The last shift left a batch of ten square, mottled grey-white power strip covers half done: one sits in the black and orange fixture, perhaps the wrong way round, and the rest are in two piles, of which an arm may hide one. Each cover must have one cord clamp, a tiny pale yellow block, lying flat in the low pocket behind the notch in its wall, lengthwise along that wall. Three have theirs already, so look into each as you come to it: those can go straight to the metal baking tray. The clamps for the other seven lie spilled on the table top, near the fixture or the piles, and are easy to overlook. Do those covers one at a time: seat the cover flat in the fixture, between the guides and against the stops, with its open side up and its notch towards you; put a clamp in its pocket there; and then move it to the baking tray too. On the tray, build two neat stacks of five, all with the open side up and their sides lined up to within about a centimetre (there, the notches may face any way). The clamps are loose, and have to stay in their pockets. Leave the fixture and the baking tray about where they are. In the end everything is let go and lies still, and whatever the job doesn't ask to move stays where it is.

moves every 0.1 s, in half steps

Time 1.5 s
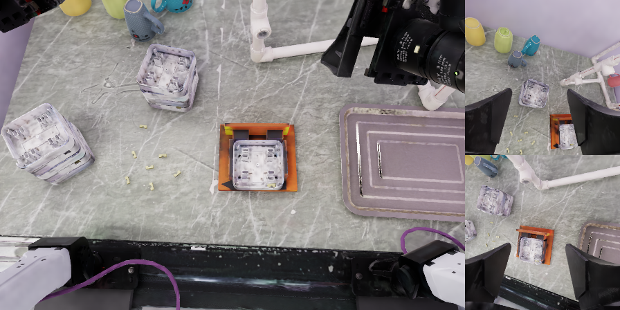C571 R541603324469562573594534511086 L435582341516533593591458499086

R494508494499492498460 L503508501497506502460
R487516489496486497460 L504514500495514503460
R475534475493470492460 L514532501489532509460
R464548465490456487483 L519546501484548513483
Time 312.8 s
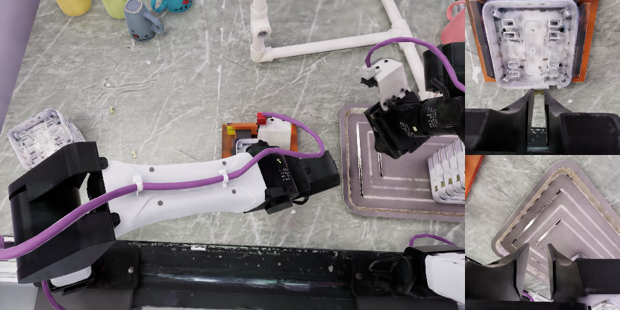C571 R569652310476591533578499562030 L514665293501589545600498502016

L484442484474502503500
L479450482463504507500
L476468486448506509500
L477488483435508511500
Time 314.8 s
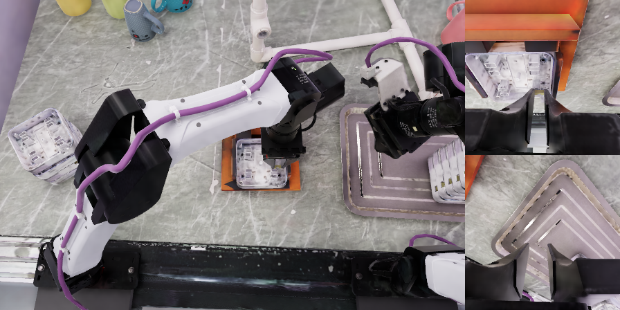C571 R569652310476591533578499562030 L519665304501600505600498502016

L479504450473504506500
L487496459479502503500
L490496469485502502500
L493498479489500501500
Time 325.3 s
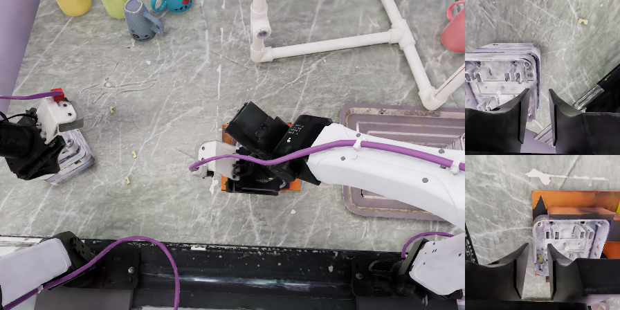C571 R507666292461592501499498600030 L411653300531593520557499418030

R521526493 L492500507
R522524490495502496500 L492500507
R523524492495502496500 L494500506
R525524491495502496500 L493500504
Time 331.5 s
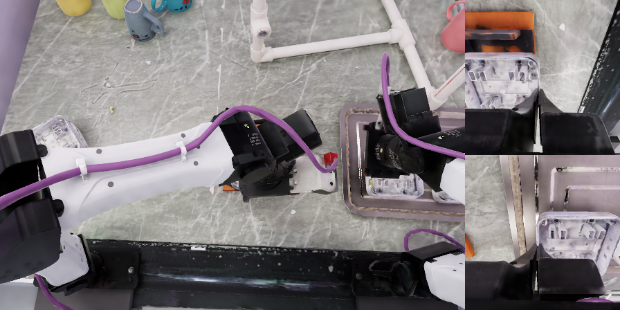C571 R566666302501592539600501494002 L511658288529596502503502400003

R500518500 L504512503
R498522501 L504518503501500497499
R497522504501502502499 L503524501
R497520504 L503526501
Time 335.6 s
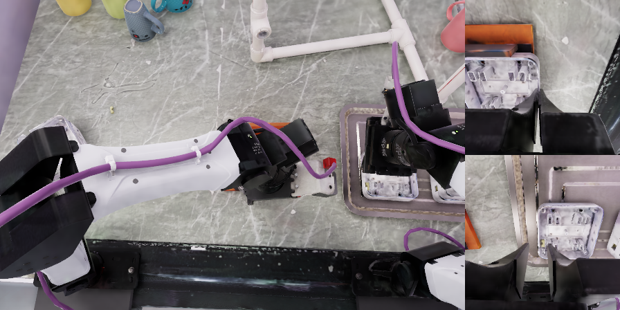C571 R566660301502592538600501493030 L514667288533594502502501400003

R498476505 L494518522
R498476508 L494518522
R496476509 L495516519
R497476511 L492514514
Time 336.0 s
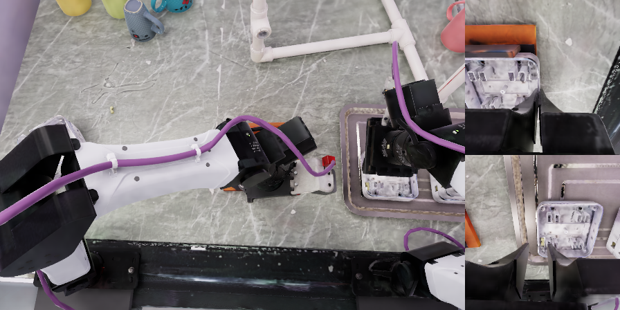C571 R566659301502593538600501493030 L514668290534594502502502400003

R496478509 L492512511
R498486505 L492508507
R500496500 L491504505
L491502500
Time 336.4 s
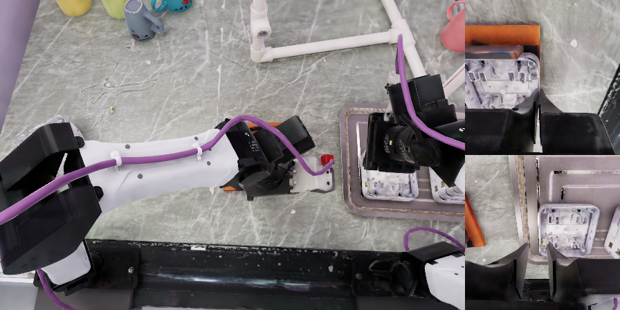C571 R566657302501592540600502493030 L514669291535594503502503400003

L491500500
L492500498
L492500498
L492500498
L494500497
L494500497
L494500497
L494500497
L494500497498500501529
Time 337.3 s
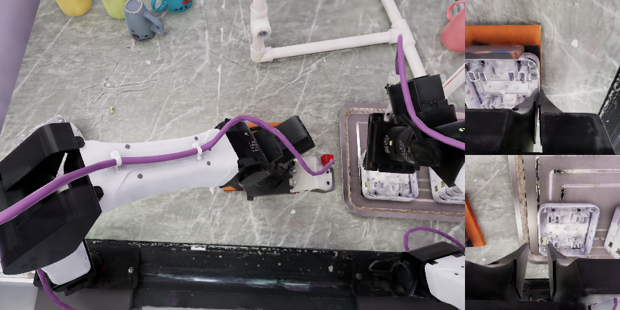C571 R566657302501592539600502493030 L514669291535594504502503400004

L494500497498500501529
L494500497498500501524
L495500496
L495500496
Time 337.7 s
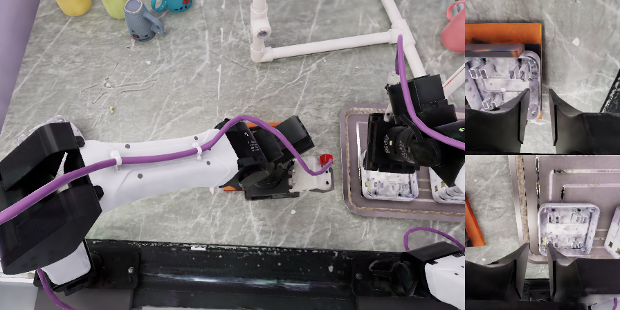C571 R566657302501592539600502493030 L514669291534594504503503400031

L497498495
L498498497
L500492500
L502486499
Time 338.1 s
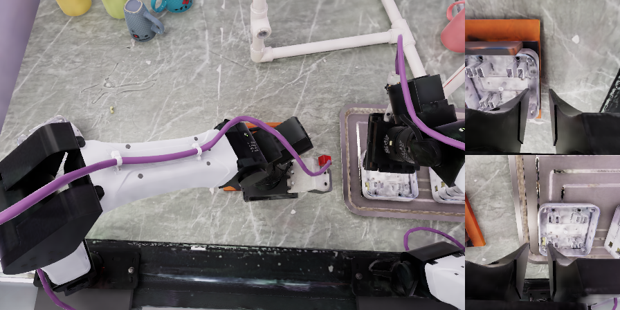C571 R566657302501592539600502493030 L513670291533594503503503400031

L503470501
L504456500
L508434502
L515414506503500494500
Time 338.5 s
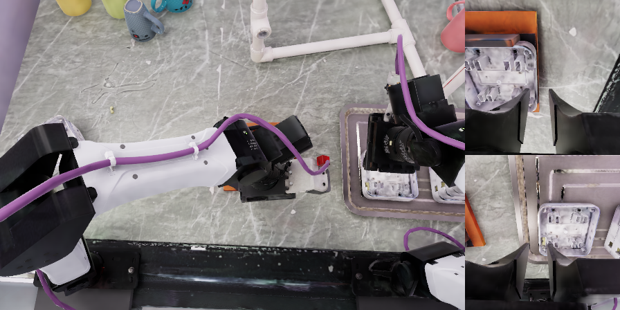C571 R566657302501592539600502493030 L511667290531595502503502400031

L498410508504498495500
L476420506502494499500
L429446508500488509500
L397466512500482516500
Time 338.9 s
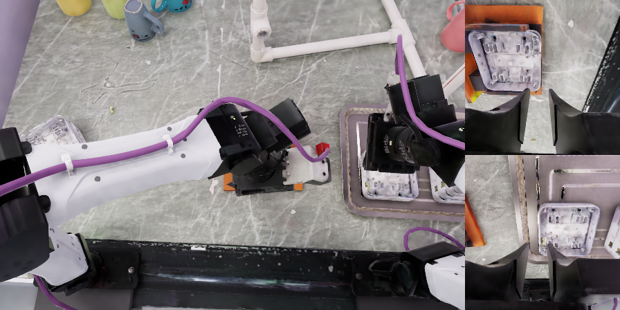C571 R566657302501592539600502493030 L507657291531595504506502400031

L356492514497474523500
L325514511494470531500
L311526509493468533500
L312526511493470533500
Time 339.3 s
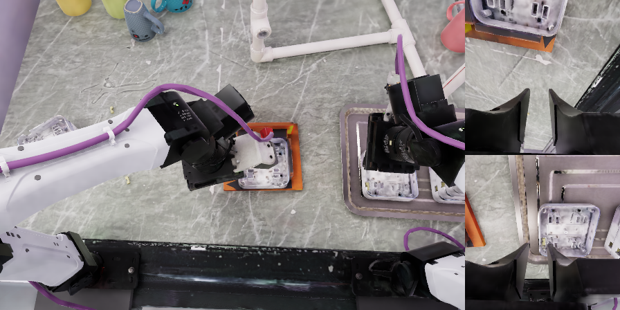C571 R566657302501592539600502493030 L481659294517598505524501403031

L316526511492472532500
L319524512490474531500
L342528508491480528500
L362534504490486524500
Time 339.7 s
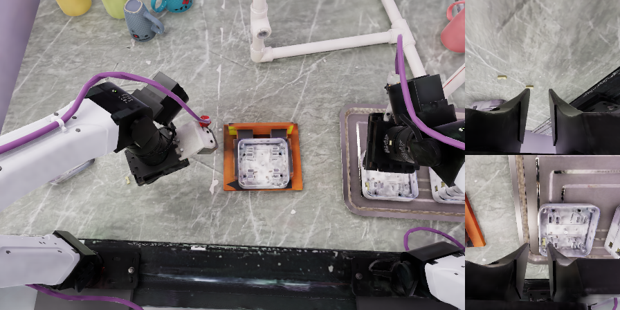C571 R566657302501592539600502493030 L453663296502600501542500409031

L407536502494496517500
L437536503495500512500
L472528507499504507500
L490524510502506503500
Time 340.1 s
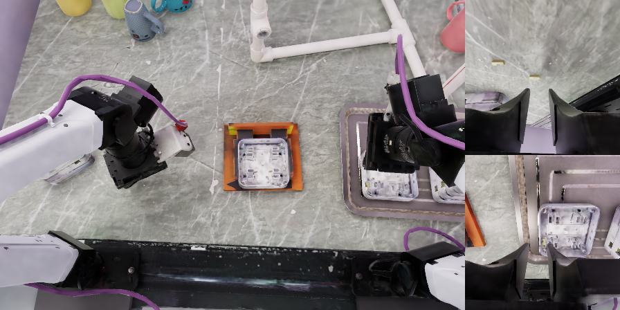C571 R566657302501592539600502493030 L443668295496600498545500411031

L499518510
L499514507
L501510506
L500508504
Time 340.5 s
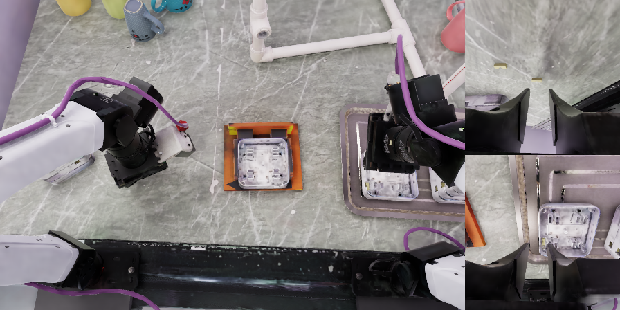C571 R566657302501592539600502493030 L443669296497600499544501410031

L498508501
L498508501
L498506501
hold
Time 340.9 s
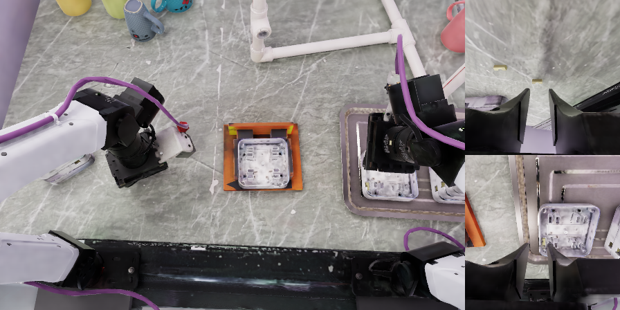C571 R566657302501592539600502493030 L443670296496600498543500410031

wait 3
L500502500
L500504500
L499510503500502500500
L499514503
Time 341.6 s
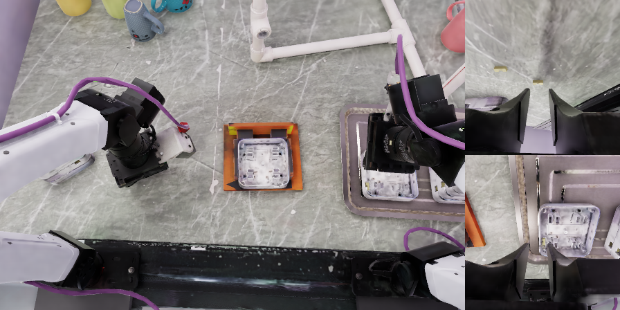C571 R566657302501592539600502493030 L443671297495600498542501409031

L497518504500504500500
L497520504
L498520505
L498518505
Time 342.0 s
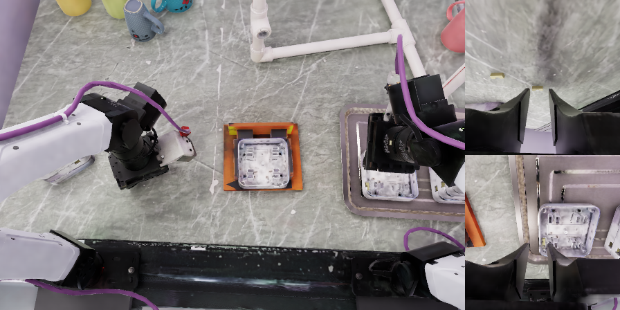C571 R566657302501592539600502493030 L442674296495600498541500409031

L499512507
L498508505
L498504505
L497504502
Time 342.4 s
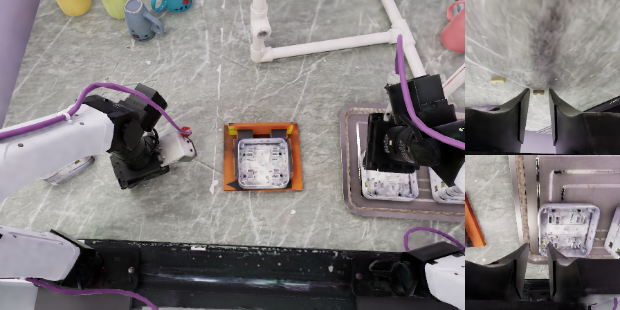C571 R566657302501592539600502493030 L442675297495600499540501408031

L498502501
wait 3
L497500499
hold
hold
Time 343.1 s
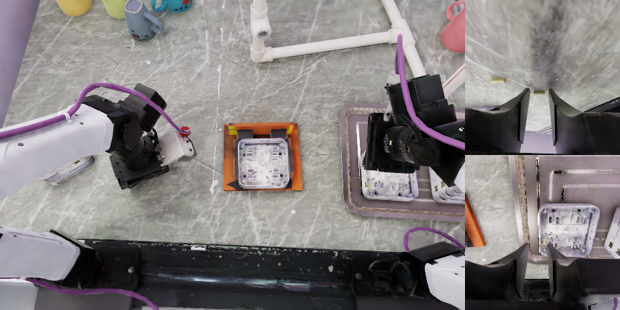C571 R566657302501592539600502493030 L442675297495600499541501409031

L497500499
hold
hold
hold
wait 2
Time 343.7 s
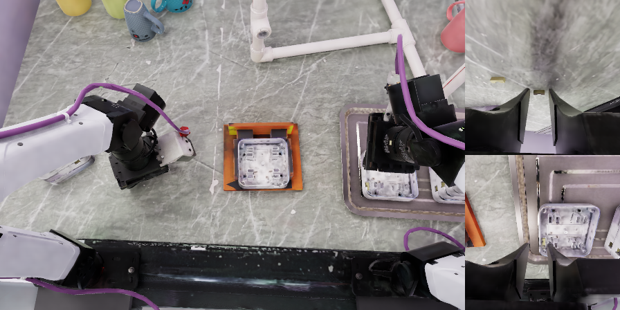C571 R566657302501592539600502493030 L442675297495600498541500409031

L501500502500502500479
L501500502500502500479
L500500500500502500486
L500500500500502500494
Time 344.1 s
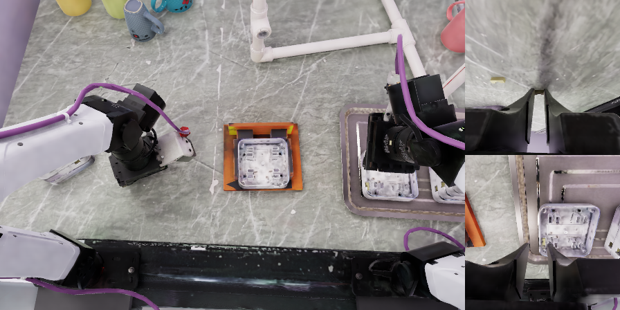C571 R566657302501592539600502493030 L442675297495600498541500409016

L500500500500500500494
L500500500500500500494
L500500500500500500504
hold
L502496499
L502492499
L504476500
L509460500
L535442501502488499500
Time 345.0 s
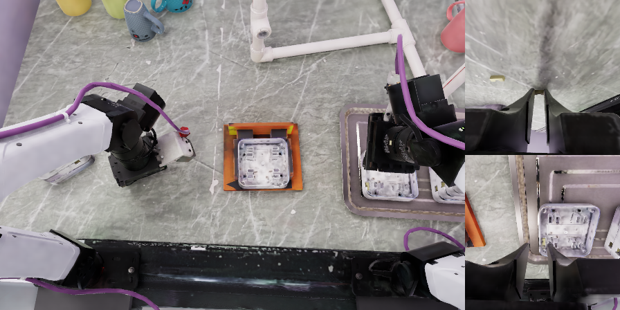C571 R566657302501592539600502493030 L442674297495600498541500409016

L559428504503478498500
L604428502501456497500
L633436492497436499500
L659450485493418499500
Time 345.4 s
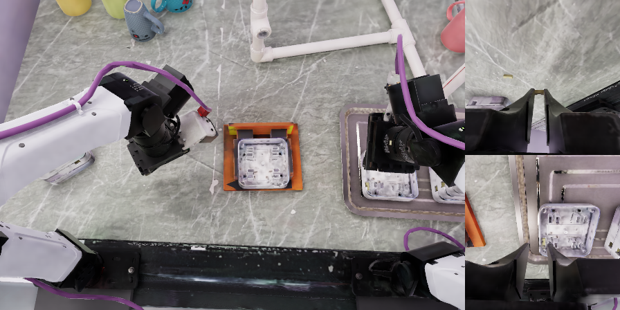C571 R566657302501592539600502493030 L458664301497600502553503415016

L672460480491406500500
L677462477490398499500
L683460478490392499500
L683466478490392499500
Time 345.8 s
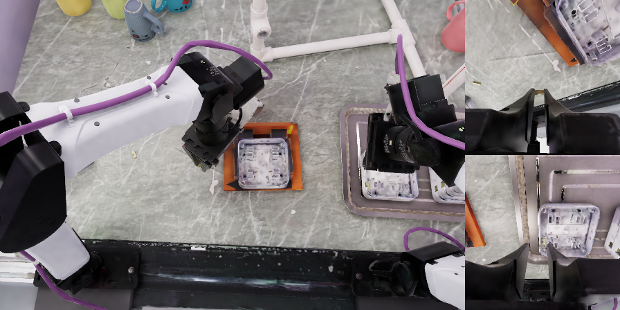C571 R566657302501592539600502493030 L487659302499600500582501443016

L682474477491392500500
L661490477489400501500
L642504476490408503500
L600518478490426503500
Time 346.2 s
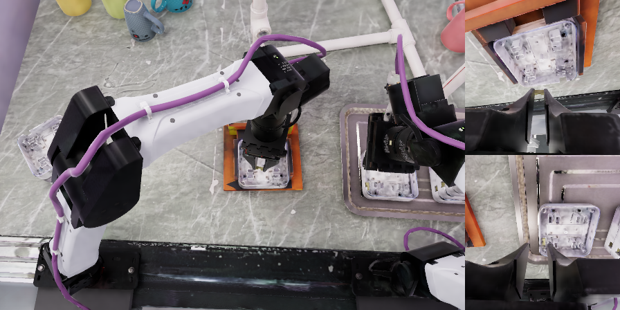C571 R566657302501592539600502493030 L513659301502600498598498481016

L570526482491444505500
L537528484493462504500
L523524487495476503500
L513518490497486499500
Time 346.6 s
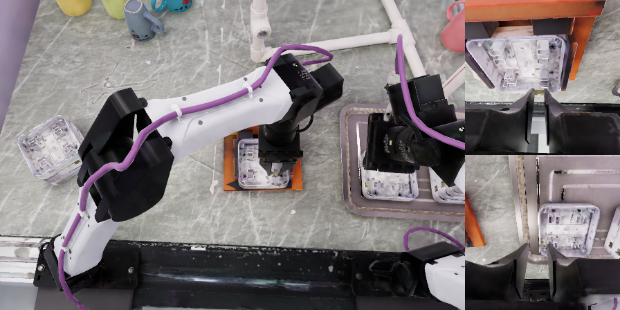C571 R566657302501592539600502493030 L518664300499600496600501499016

L513514490497492499500
L510512490
L510508490
L509506491
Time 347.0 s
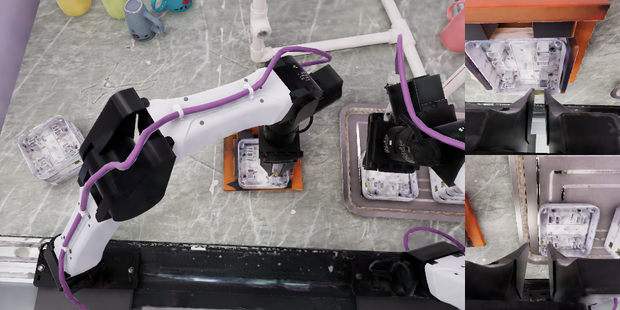C571 R566657302501592539600502493030 L518665300499600496600501501016

L509506491
L509506491
L509506491
L509504491
L506502494
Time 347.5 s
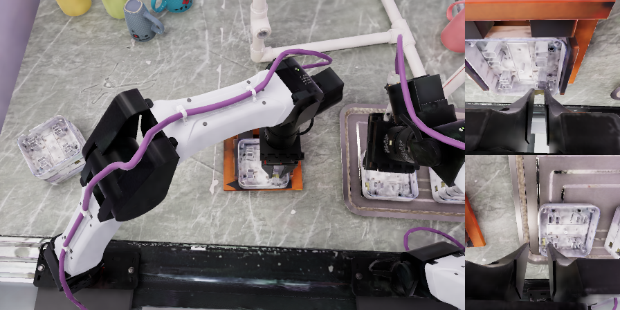C571 R566657302501592539600502493030 L518666299499600495600501501016

L505498497
L503496501
L501496502
L501496502
L501496502
L501496502
L501496502
L501496502
L501496502
L501496502
L501496502
L501498502
L502502503
L501506502
L501510502
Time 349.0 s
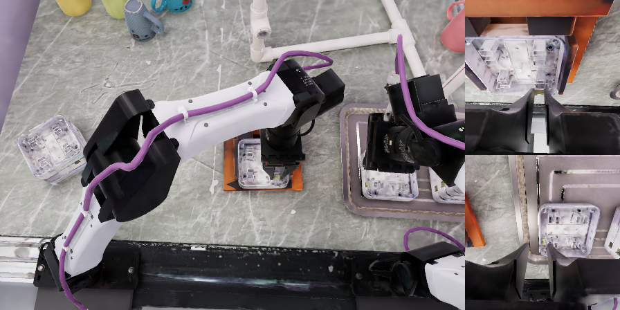C571 R566657302501592539600502493030 L519666299499600495600501502016

L501514497
L501518493
L499520487
L497522483
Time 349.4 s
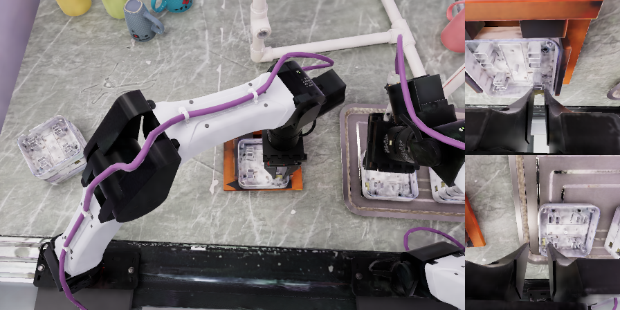C571 R566657302501592539600502493030 L520667299501600496600499502016

L496520484
L495518487
L492516490
L491516491
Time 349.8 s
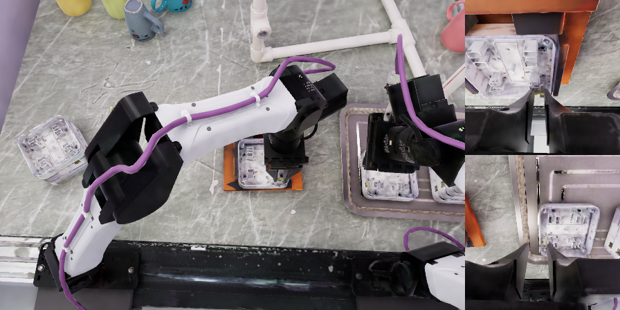C571 R566657302501592539600502493030 L521667298501600496600499501016

L491514491
L491514491
L491512491
L494508494
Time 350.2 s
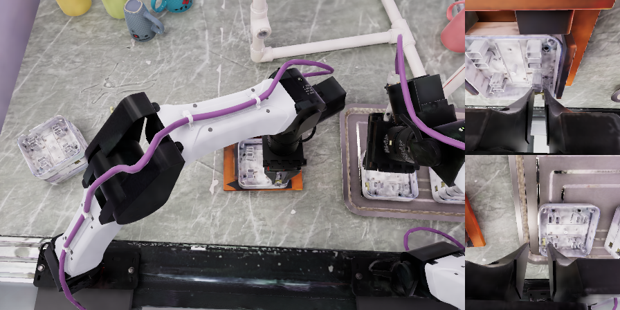C571 R566657302501592539600502493030 L520669297500600495600500502016

L496504497
hold
hold
hold
L501500502502500499514
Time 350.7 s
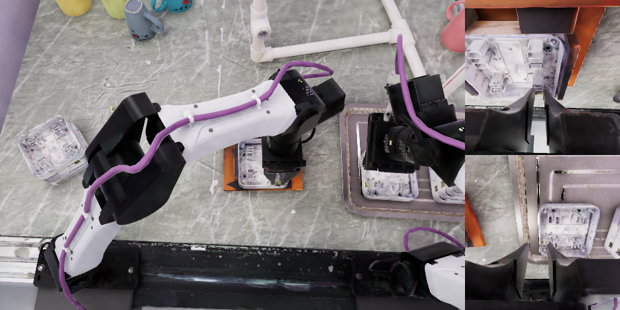C571 R566657302501592539600502493030 L520669297499600495600501502017

L501500502502500499505
hold
L501498502501500497495
hold
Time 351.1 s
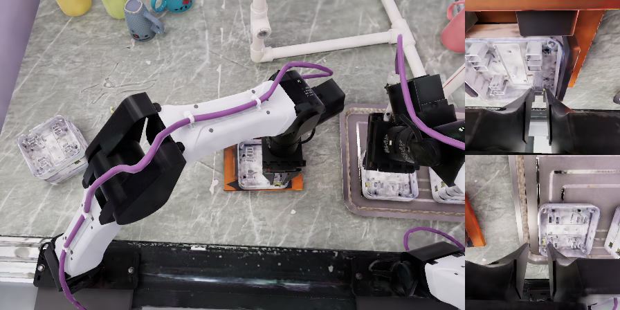C571 R566657302501592539600502493030 L520670297499600495600501502021

hold
L500494500
L501494502
L501494502
L500490504
L499488510500498500500
L501476513
L502466515
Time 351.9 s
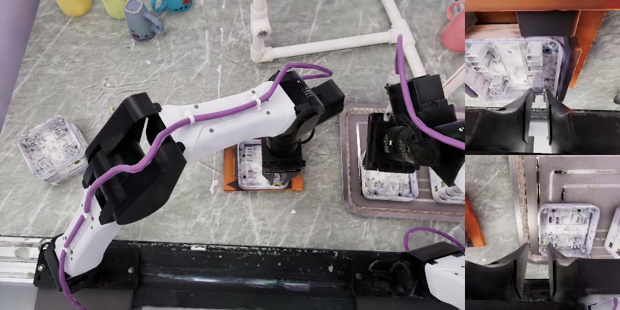C571 R566657302501592539600502493030 L520669297500600495600500502021

L497446523501498497500
L486436524500494500500
R489500497500492500500 L450424526502480503500
R479500496500484500500 L425410526504468503500
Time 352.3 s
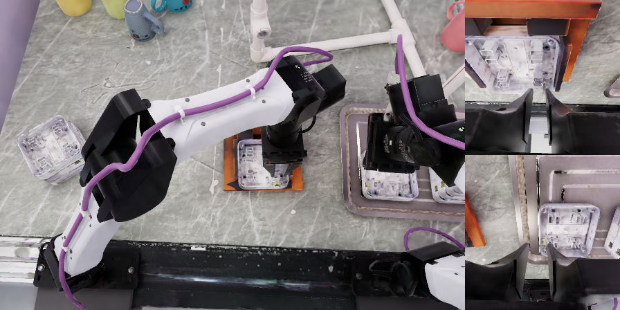C571 R565657302501592539600502494030 L519663300501600496600499506021

R454498491499462498500 L382404527509446504500
R434496489499446498500 L347406530512428505500
R409494484497426499500 L323428532515412510500
R395490485500414500500 L317444538517406514500
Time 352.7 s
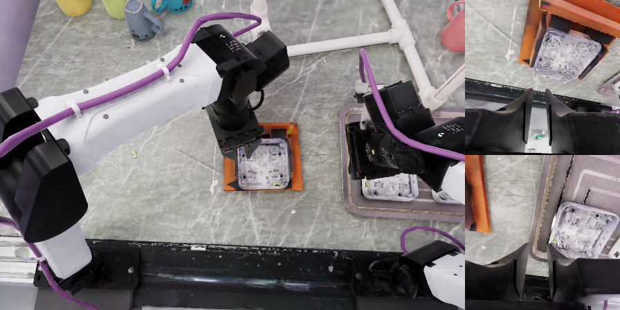C571 R556658298493593536598500520030 L496648304502600501592497539021

R384482489501404502500 L317468538516402516500
R379476492505400504500 L316484536515402519500
R375474494505400504500 L311498535512400521500
R374476492505398504500 L310502533511400524500
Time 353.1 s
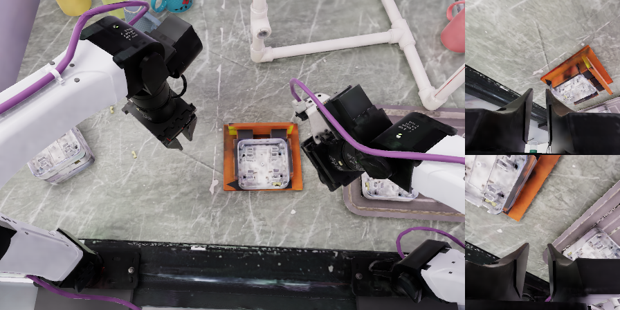C571 R540657295478594526577500564030 L468645309495600507562497578021

R375482490505398504500 L309502531507402526500
R374486488504398507500 L309502527504402528500
R379494485504400507500 L307504523499404528500
R379498485504400507500 L306506517497406527500
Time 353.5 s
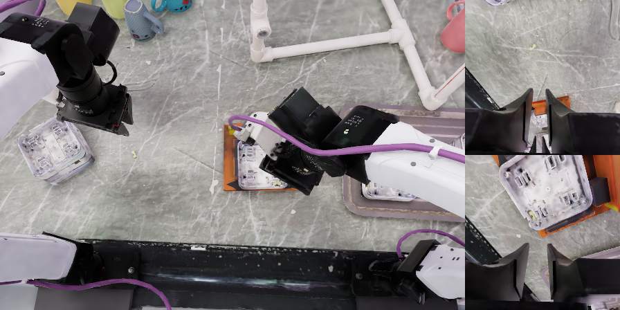C571 R524657293469594512538501592030 L439644315484599505515497599021

R396504487504414507500 L305508512493406529500
R411508488504426507500 L306510510491408528500
R439508493502450508500 L317516508485412527500
R454504496503466510500 L325518515486416524500
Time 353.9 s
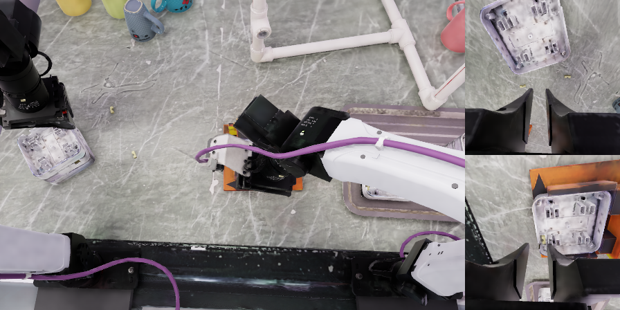C571 R514661291468595501507501600030 L411646317475597493467499594021

R468496500501480511500 L355522512486430519500
R472490499501488511500 L382522506486444517500
R476490498500490509500 L426522498487464514500
R477490497499492507500 L454518496488480511500
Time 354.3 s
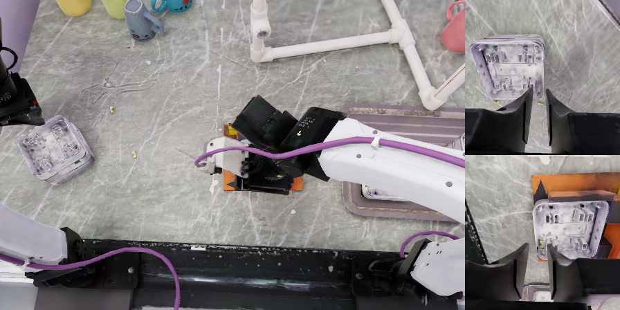C571 R512661292466594501502500600030 L395650319474595482442499581021

R479490496498494505500 L475512491490490508500
R481490495498494505500 L480506493492494507500
R482490496498496505500 L480504493492496507500
R487492498 L480504493492496507500
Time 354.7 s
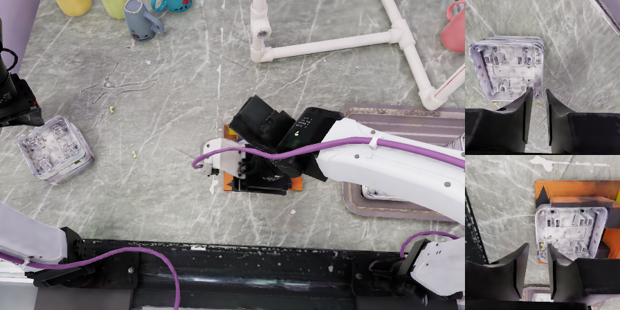C571 R510661291464593500500500600030 L395651319474595482440499580021

R493496499 L483504494492498507500
L483504494492498507500
L483504494491498505500
L488502495493498504500
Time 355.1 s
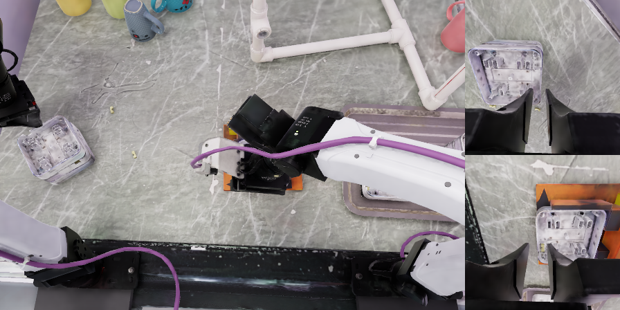C571 R510660291463593499499501600030 L393651319472594479439500580021

L494498497
L500496496
L503498494
L504500495
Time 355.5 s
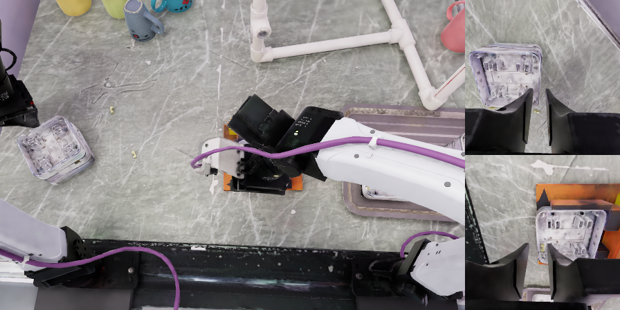C571 R510660291464593499499501600030 L392651319471593478439500579021

L503500498
hold
hold
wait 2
R503502501 L505504502502502499509
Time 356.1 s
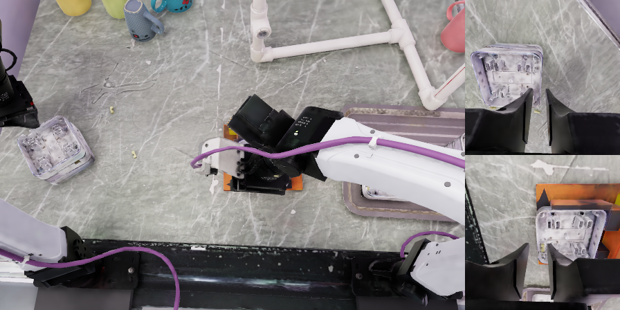C571 R510660291464593499499501600030 L392651318471593477439501579022

R503506501 L507506505502504499509
R503514498 L508514507502506499507
R505522497501498502500 L507522508502506499500
R510532497 L507534508502508499500
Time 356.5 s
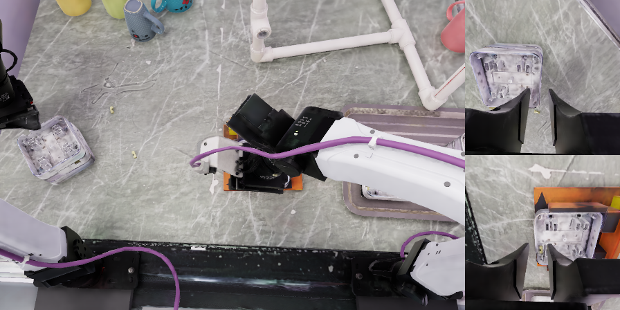C571 R508660292462592501499499600030 L392652318471593477439500579030

R515546494 L507542508502508499500
R520550491 L505544509502508499500
R520550491495500496500 L504540511502508499500
R518542492 L504534511502506499500
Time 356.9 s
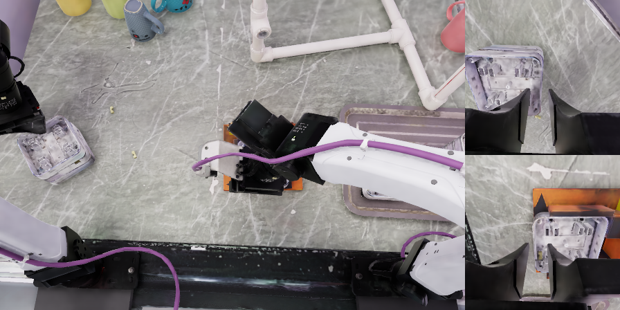C571 R509665292461592501499499600030 L392656318471593478440501580030

R517534493 L503528510503506501500
R517528493 L504520507
R518524492 L505516504
R521522488495500496500 L503512505
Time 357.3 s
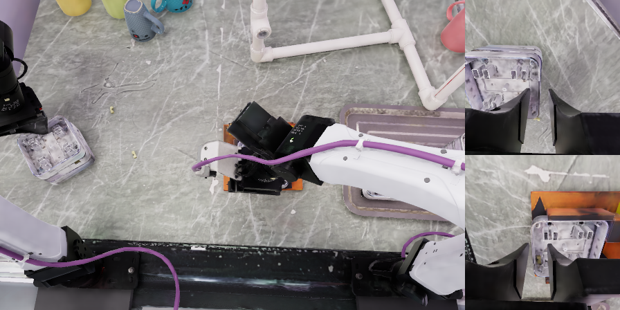C571 R508666293461592501499498600030 L392658319471593478440500580030

R523522487495500496500 L505512504
R523522487494500494500 L504510503
R521518488495500496500 L504508503
R510506494 L501506502
